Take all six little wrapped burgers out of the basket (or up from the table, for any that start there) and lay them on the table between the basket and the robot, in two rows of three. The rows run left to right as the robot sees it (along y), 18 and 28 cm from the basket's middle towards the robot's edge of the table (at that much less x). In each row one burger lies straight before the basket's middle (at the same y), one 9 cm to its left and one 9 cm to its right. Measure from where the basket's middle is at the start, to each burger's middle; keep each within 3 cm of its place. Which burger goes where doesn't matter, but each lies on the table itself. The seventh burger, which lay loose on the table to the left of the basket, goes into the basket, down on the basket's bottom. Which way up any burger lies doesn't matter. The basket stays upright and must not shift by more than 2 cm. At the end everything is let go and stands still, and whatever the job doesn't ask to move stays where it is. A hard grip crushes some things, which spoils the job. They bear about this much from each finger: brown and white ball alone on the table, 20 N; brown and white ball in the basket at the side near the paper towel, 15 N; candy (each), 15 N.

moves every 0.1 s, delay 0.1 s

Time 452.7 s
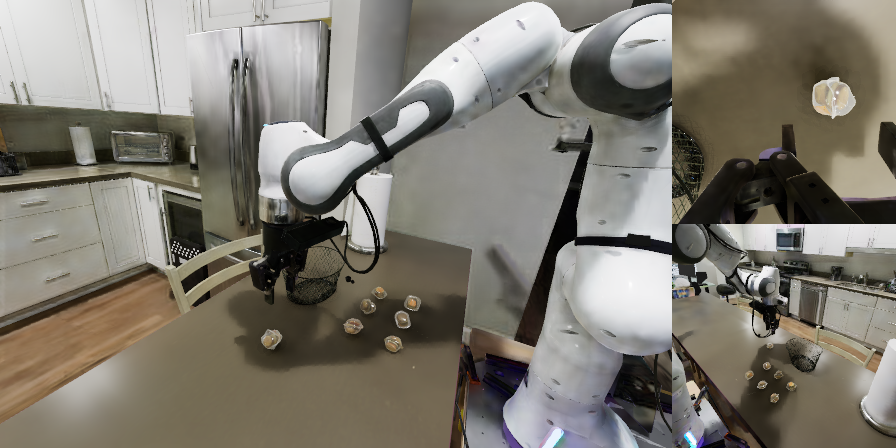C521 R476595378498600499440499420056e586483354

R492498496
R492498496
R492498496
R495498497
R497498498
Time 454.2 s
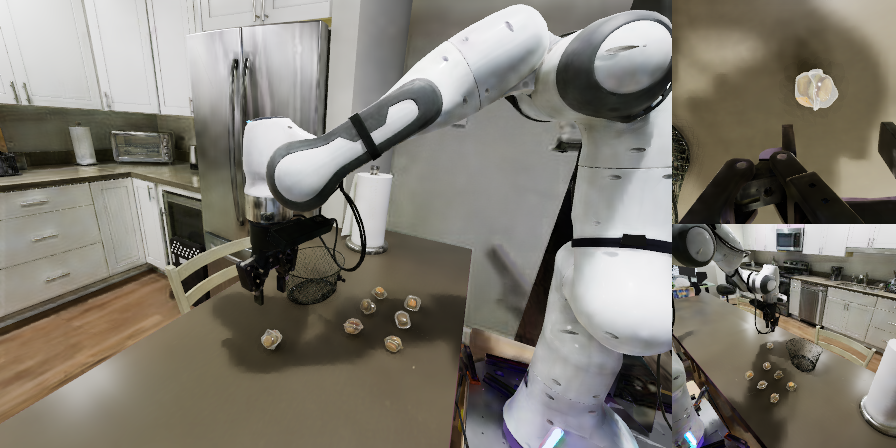C521 R471594376500600500441500420056e582485355

hold
hold
hold
hold
R501513500500492500500
R501526500500484500500
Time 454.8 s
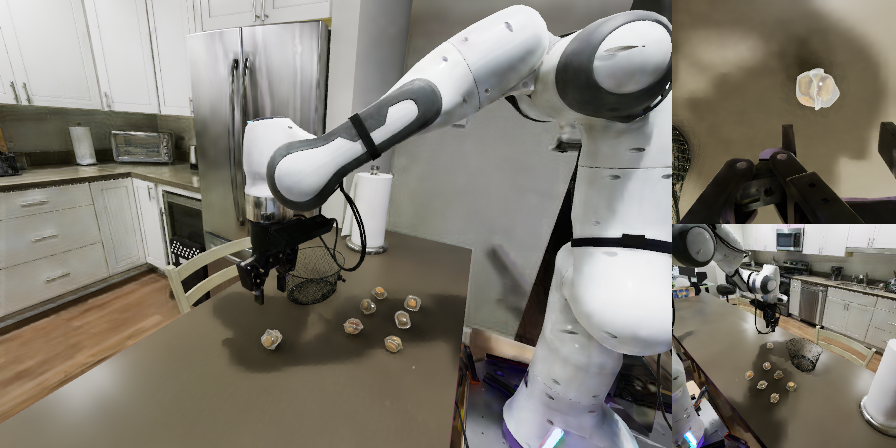C521 R472594376500600500441500420056e581485355

R501535500500478500500
R500540501500474501500
R500542501499473502500
R500542501499473503500
R501530501500480503500
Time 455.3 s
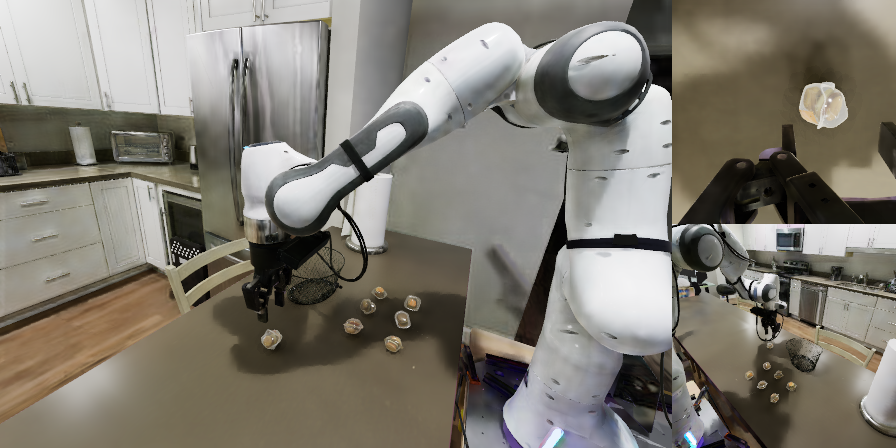C521 R472606376503600500463501407056e577487358

R501527501500487503500
R500523500500492503500
R500522500500494503500
R501521500500495503500
R501519500500496503500
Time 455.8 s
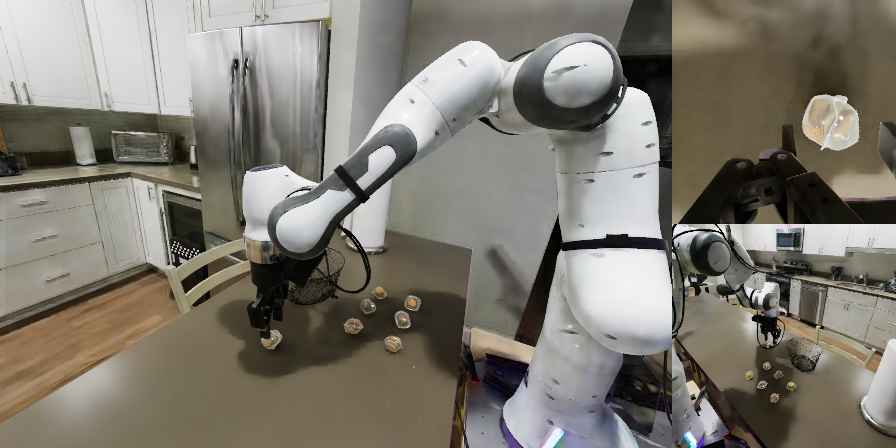C521 R472615376503600499475500403056e573490360

R501516501500496502500
R501514501501497502500
R501512502501497503500
R500512502501497503500
R501512501500497503500
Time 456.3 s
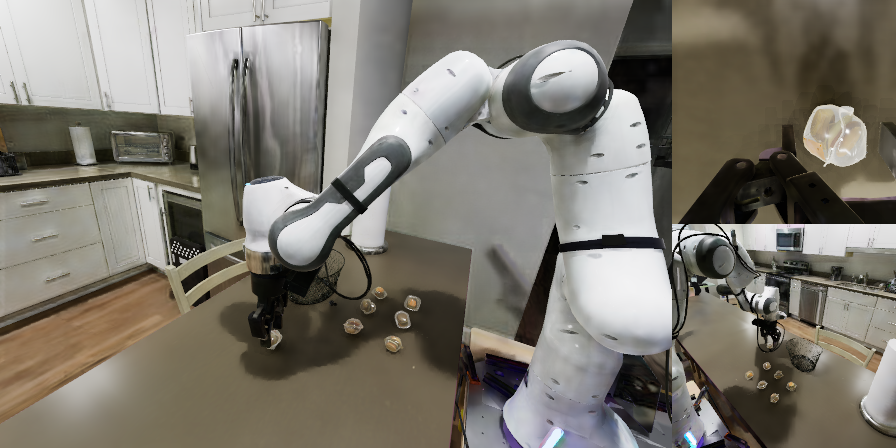C521 R472620375503600499476500403056e571492362

R501509501500498503500
R501506502500498503500
R501504502501498503500
R502503502501498503500
R502502502501498502500
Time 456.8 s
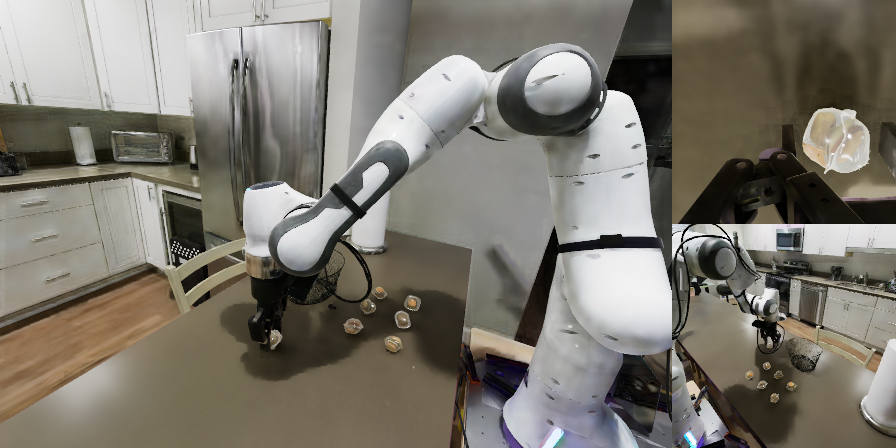C521 R472622375503600499477500403056e570492362

R502502502501498502500
R502502502
R502501502
R502499501
R502498500
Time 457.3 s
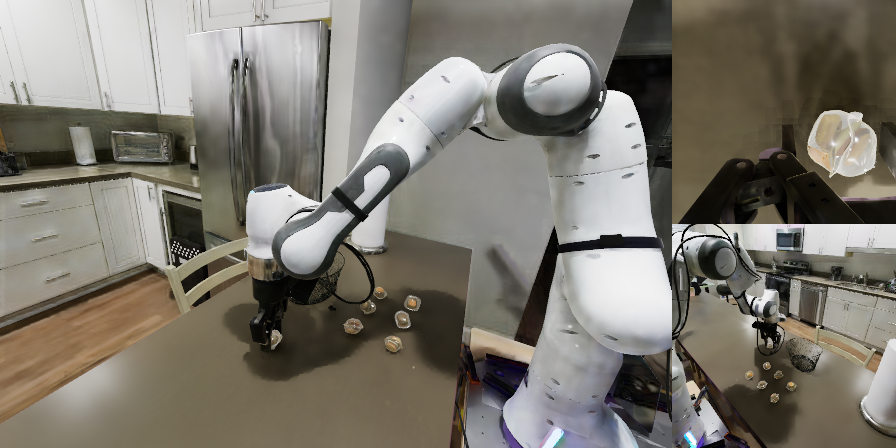C521 R472624376501600500478500402056e570492362

R501497499
R501497499
R501497499
R501498500
hold
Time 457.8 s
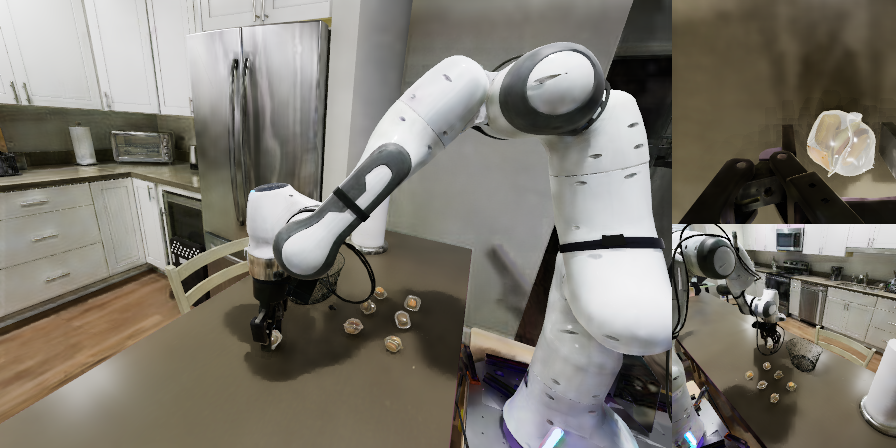C521 R472623376500600500479500402056e570492362

hold
hold
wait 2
R500500499499500500476
R500500499499500500476
R500500499499500500479
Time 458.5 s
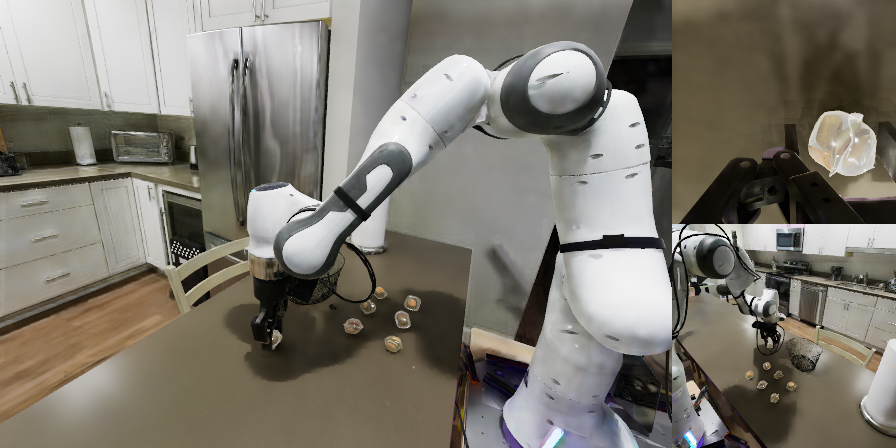C521 R472623376500600500479500402048e570492362

R500500499499500500489
hold
hold
R500486499
R500473499
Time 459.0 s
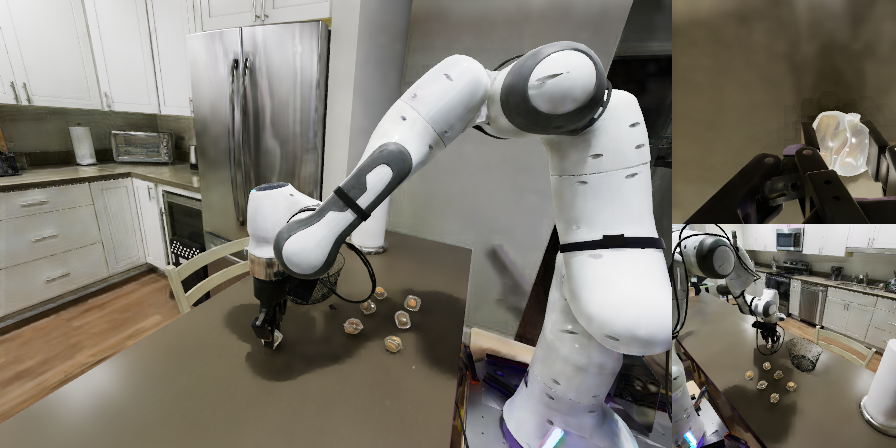C521 R472623376500600500479500402032e570492362

R501460500
R501451500
R500462500
R500476500
R500490500
